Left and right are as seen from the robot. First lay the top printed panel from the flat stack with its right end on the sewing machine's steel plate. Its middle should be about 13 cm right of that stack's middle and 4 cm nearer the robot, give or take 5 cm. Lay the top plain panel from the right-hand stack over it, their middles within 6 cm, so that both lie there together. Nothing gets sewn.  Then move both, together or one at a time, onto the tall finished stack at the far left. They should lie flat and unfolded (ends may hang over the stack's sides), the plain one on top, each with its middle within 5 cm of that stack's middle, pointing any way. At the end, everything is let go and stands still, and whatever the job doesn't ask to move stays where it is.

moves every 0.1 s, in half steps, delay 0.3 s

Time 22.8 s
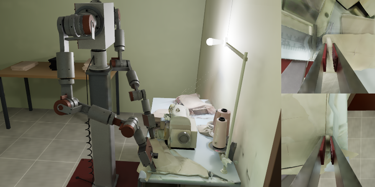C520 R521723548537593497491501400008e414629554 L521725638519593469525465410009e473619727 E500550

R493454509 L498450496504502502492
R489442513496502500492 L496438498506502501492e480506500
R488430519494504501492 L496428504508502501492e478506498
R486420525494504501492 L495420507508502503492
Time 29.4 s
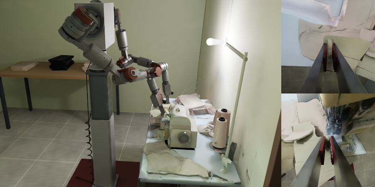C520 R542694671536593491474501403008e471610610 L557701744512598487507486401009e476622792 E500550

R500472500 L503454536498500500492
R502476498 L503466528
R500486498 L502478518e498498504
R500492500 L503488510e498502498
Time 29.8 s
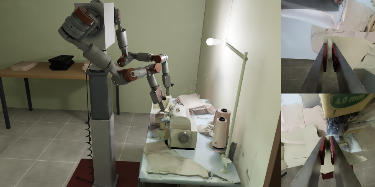C520 R541687671536593491474501403008e471611609 L557688752512598484507483402008e475619800 E500550

R500496500 L500496504
hold
hold
hold
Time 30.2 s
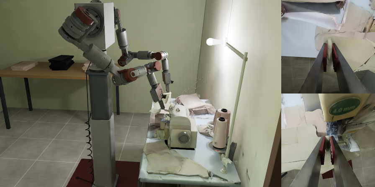C520 R542684671536593491474501403008e471611609 L558684756511598484507483402008e475618803 E500550

hold
L500500502502500500492
L500500502506500501492
L500500504512498501492
L502500504516500500492
L502502504516500500492
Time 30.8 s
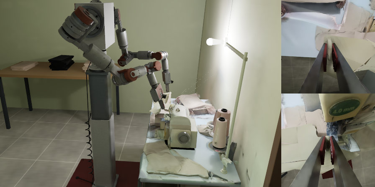C520 R542684671536593491474501403008e471611608 L558684757511598485507484402008e476618803 E500550

L502502504516500500492
L500500504512500501492
L500498502508500501492
hold
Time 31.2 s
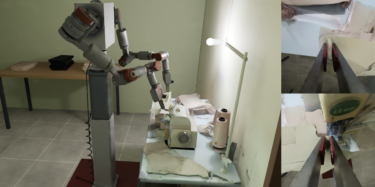C520 R542684671536593491474501403008e471611608 L558684758511599496508495400008e478618800 E500550

hold
hold
hold
L500502500498498498492
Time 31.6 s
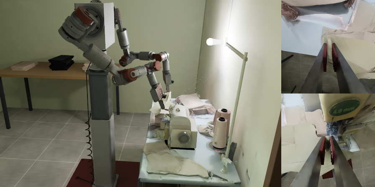C520 R542684671536593491474501403008e471611608 L558684758510599501508500400008e480618798 E500550

L500502502496498498492
L498502504492494499492
L501502506488490499492
L499504508486490499492
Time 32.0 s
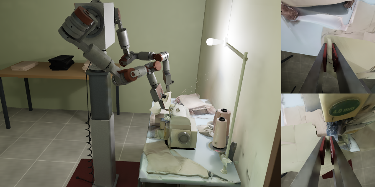C520 R542684671536593491474501403008e471611608 L558684758511599500509499400008e480618799 E500550

L499502508486490497492
L498502504490492497492
L498502504492494499492
hold
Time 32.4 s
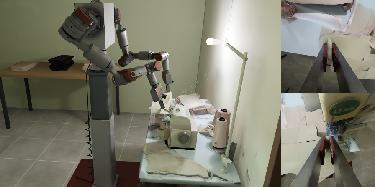C520 R542684671536593491474501403008e471611608 L558684759512599493514491401008e477618800 E500550

hold
hold
hold
hold
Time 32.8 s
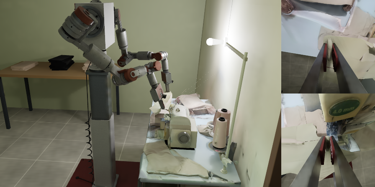C520 R542684671536593491474501403008e471611608 L558684759512599489518487402008e474619801 E500550

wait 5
R500500500504500498492 L500502504
L501502506498498498492
R500502498504500500492 L499502506496498498492
R500500500506500497492 L497502506496498500492
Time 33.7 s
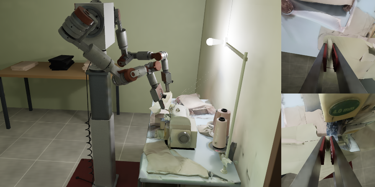C520 R542684671536593491474501403008e471611608 L558684760513598488518486403008e474619802 E500550

L498500504
R500500500504500500492
hold
hold
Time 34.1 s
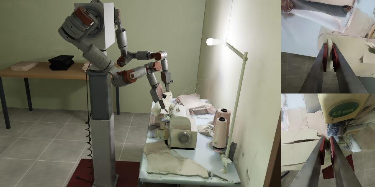C520 R542684671537593494475504403008e471612606 L558685761513598486519483403008e473619803 E500550

hold
hold
hold
hold
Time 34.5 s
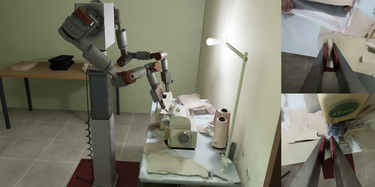C520 R542684671537593495475505403008e470613605 L558685761513598486519483403008e473619803 E500550

hold
hold
R498498500500500504492 L498500500500500504492
R494496503501500510492 L496498502501500510492
R490494503504500520492 L490492501502500522492
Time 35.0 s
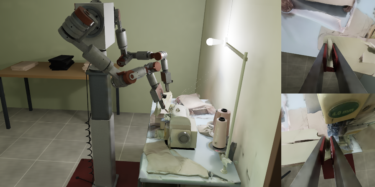C520 R542684671538593495475505403008e471613605 L558685761513598486519483403008e473619803 E500550

R488488501505500530492 L488486501505500530492
R486482501508502539492 L486482501508500537492
R482480502508502545492e559450512 L484480502508500543492
R480476504508500545492e562440518 L484478500506500546492
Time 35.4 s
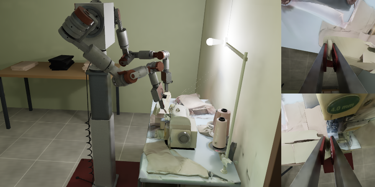C520 R540683671527596497474504404008e474610606 L555684761501599487521487403008e479617801 E500550

R484476504508500545492 L484476500506500546492
R484480504508502539492 L490478499508500539492
R492478501507500533492 L492480499507500533492
R496484500504498524492e551508487 L494484499504500522492e544528480
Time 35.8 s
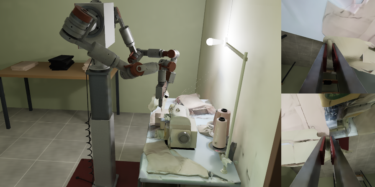C520 R535680672493600503472501404008e485600609 L551680762469595492524499403008e497610794 E500550

R500494502499498514492e535530493 L498494498501500514492e527548489
R502498502499498508492e518528498 L500498500501500508492e516534500
Re508518501 Le507522507
hold
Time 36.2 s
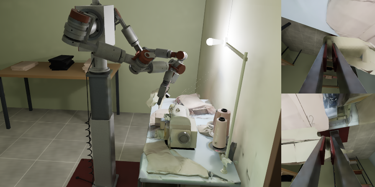C520 R533676672473596508472500404008e497593608 L548677762449586496522509403008e509607788 E500550

Re494496503 Le498494496
Re492490503 Le497486492
Re490486501 Le497480494
R498496500e490480501 L500496500e496472496
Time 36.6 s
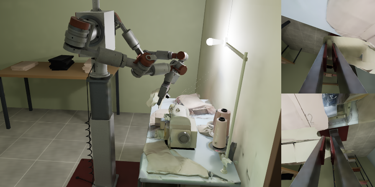C520 R533676672470595508473499404008e499597608 L548677762447585496522509403008e511613788 E500550

R498494500e490480501 L498496498e495474494
R500494500e490480501 L498494500e495474494
Re490482501 Le498476496
Re490484501 Le498476496
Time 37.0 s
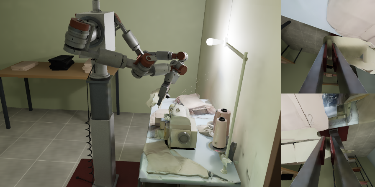C520 R533677672470595507473499404008e500598608 L548677762447585496522509403008e511615788 E500550

Re490484503 Le497476494
Re488484503 Le497476494
Re490484501 Le498474496
Re490482501 Le498474496
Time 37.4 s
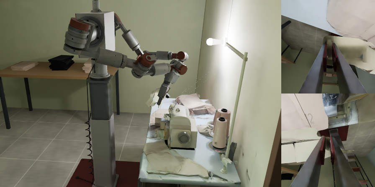C520 R533676672470595507473499404008e500598608 L548677762447585497521509403008e511614788 E500550

Re490482501 Le497474494
Re488484503 Le497474494
Re488484503 Le497474494
Re490482501 Le497474494
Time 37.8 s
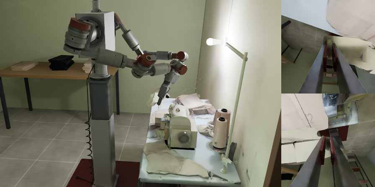C520 R533676672470595507473499404008e500598608 L548677762447585497522509403008e511614788 E500550

Re490482501 Le497474494
Re488484503 Le497474494
Re488484503 Le498474496
Re490482501 Le497474494
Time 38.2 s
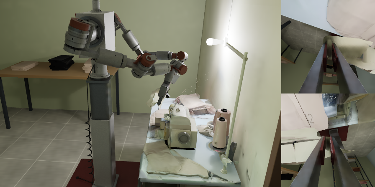C520 R533676672470595507473499404008e500598608 L548677762447585497522509403008e511614788 E500550

Re490482501 Le497474494
Re488484503 Le498474496
Re488484503 Le498474496
Re490482501 Le497474494
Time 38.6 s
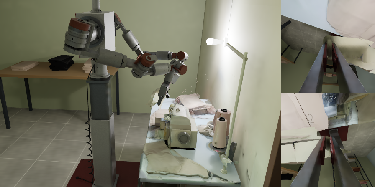C520 R533676672470595507473499404008e500598608 L548677762447585497522510403008e511614788 E500550

Re490482501 Le497474494
Re490484503 Le497474494
Re488484503 Le497474494
Re490482501 Le497474494
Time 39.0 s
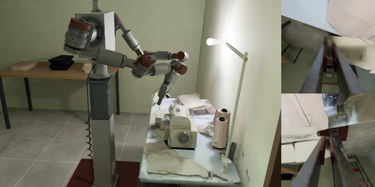C520 R533676672470595507473499404008e500598608 L548677762447585497522509403008e511614788 E500550

Re490482501 Le498474496
Re488484503 Le498474496
Re488484503 Le497474494
Re490482501 Le497474494
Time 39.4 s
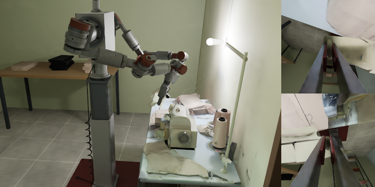C520 R533676672470595507473499404008e500598608 L548677762447585497522509403008e511614788 E500550

Re490482501 Le497474494
Re490484501 Le498474496
Re488484503 Le498474496
Re488484503 Le497474494
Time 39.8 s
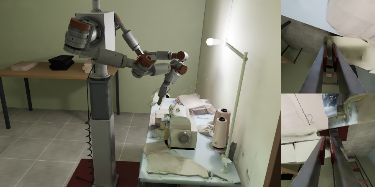C520 R533676672470595507473499404008e500598608 L548677762447585497522510403008e511614788 E500550

Re490482501 Le497474494
Re490482501 Le497474494
Re488484503 Le497474494
Re488484503 Le497474494
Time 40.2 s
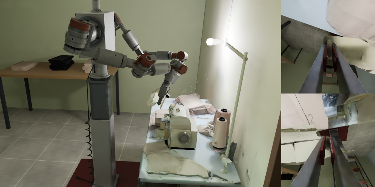C520 R533676672470595507473499404008e500598608 L548677762447585497522509403008e511614788 E500550

Re490482501 Le498474496
Re490482501 Le498474496
Re490484501 Le497474494
Re488484503 Le497474494
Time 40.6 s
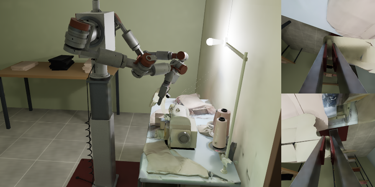C520 R533676672470595507473499404008e500598608 L548677762447585497522509403008e511614788 E500550

Re490484501 Le497474494
Re490482501 Le497474494
Re490484501 Le498474496
Re488484503 Le498474496
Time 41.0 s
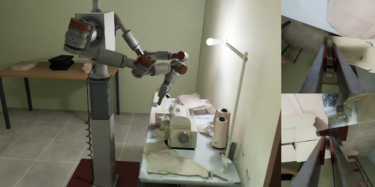C520 R533676672470595507473499404008e500598608 L548677762447585497522509403008e511614788 E500550

Re488484503 Le497474494
Re490482501 Le497474494
Re490482501 Le497474494
Re488484501 Le497474494
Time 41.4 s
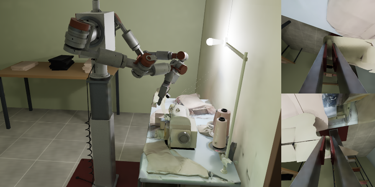C520 R533676672470595507473499404008e500598608 L548677762447585496522509403008e511614788 E500550

Re488484503 Le497474494
Re490482501 Le498474496
Re490482501 Le498474496
Re488484503 Le497474494
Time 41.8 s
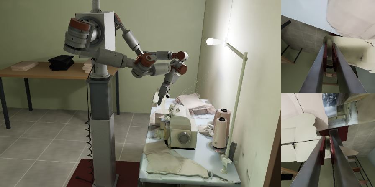C520 R533676672470595507473499404008e500598608 L548677762447585497522509403008e511614788 E500550

Re488484503 Le497474494
Re490482501 Le497474494
Re490482501 Le497474494
Re488484503 Le498474496
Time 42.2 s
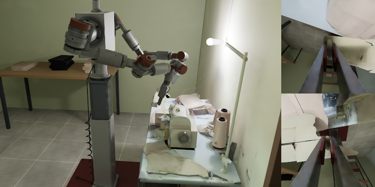C520 R533676672470595507473499404008e500598608 L548677762447585497522509403008e511614788 E500550

Re488484503 Le498474496
Re490482501 Le497474494
Re490482501 Le497474494
Re490482501 Le497474494
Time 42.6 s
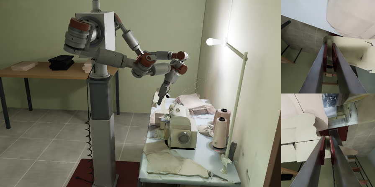C520 R533676672470595507473499404008e500598608 L548677762447585496522509403008e511614788 E500550

Re488484503 Le498474496
Re488484503 Le498474496
Re490482501 Le497474494
Re490482501 Le497474494
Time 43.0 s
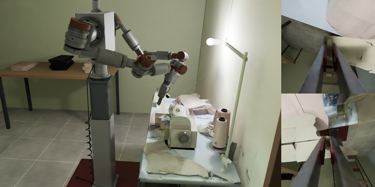C520 R533676672470595507473499404008e500598608 L548677762447585497522509403008e511614788 E500550

Re488484503 Le497474494
Re488484503 Le498474496
Re490482501 Le498474496
Re490482501 Le497474494
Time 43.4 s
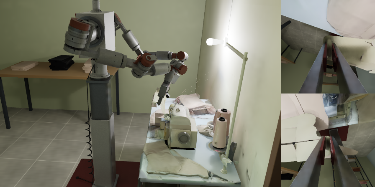C520 R533676672470595507473499404008e500598608 L548677762447585497522509403008e511614788 E500550

Re488484503 Le497474494
Re488484501 Le497474494
Re490482501 Le497474494
Re490482501 Le497474494
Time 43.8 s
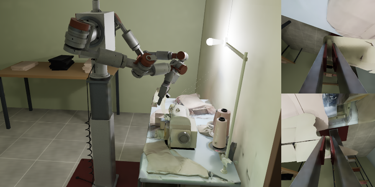C520 R533676672470595507473499404008e500598608 L548677762447585497522509403008e511614788 E500550

Re490484501 Le498474496
Re488484503 Le498474496
Re488484501 Le497474494
Re490482501 Le497474494
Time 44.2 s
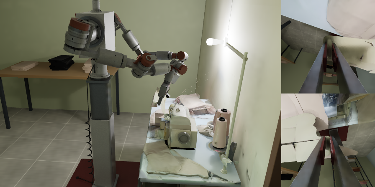C520 R533676672470595507473499404008e500598608 L548677762447585497522509403008e511614788 E500550

Re490482501 Le497474494
Re488484503 Le497474494
Re488484503 Le497474494
Re490482501 Le498474496
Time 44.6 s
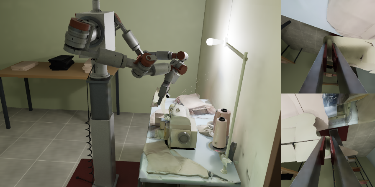C520 R533676672470595507473499404008e500598608 L548677762447585497522510403008e511614788 E500550

Re490482501 Le498474496
Re488484503 Le497474494
Re488484503 Le497474494
Re490482501 Le498474496
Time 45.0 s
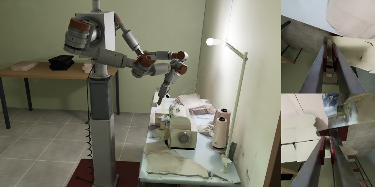C520 R533676672470595507473499404008e500598608 L548677762447585497522509403008e511614788 E500550

Re490482501 Le497474494
Re488484503 Le497474494
Re488484503 Le497474494
Re490482501 Le497474494
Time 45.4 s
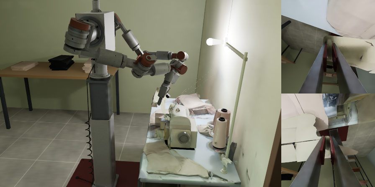C520 R533676672470595507473499404008e500598608 L548677762447585497522509403008e511614788 E500550

Re490482501 Le498474496
Re488484503 Le498474496
Re488484503 Le497474494
Re490482501 Le497474494
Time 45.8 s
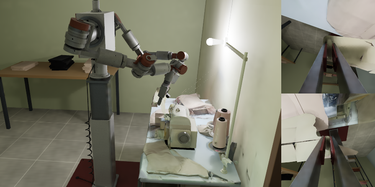C520 R533676672470595507473499404008e500598608 L548677762447585497522510403008e511614788 E500550

Re490482501 Le497474494
Re490482501 Le497474494
Re490484501 Le498474496
Re488484503 Le498474496
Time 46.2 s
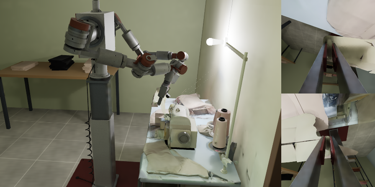C520 R533676672470595507473499404008e500598608 L548677762447585497522510403008e511614788 E500550

Re488484501 Le497474494
Re490482501 Le497474494
Re490482501 Le497474494
Re488484503 Le498474496
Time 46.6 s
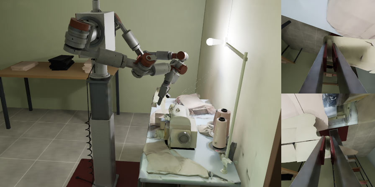C520 R533676672470595507473499404008e500598608 L548677762447585497522509403008e511614788 E500550

Re488484503 Le498474496
Re490482501 Le497474494
Re490482501 Le497474494
Re488484501 Le497474494
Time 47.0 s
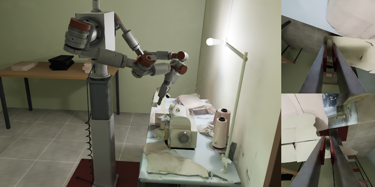C520 R533676672470595507473499404008e500598608 L548677762447585496522509403008e511614788 E500550

Re488484503 Le498474496
Re490482501 Le498474496
Re490482501 Le497474494
Re488484503 Le497474494
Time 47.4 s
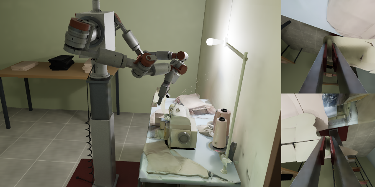C520 R533676672470595507473499404008e500598608 L548677762447585497522509403008e511614788 E500550

Re488484503 Le497474494
Re490482501 Le497474494
Re490482501 Le497474494
Re488484503 Le498474496
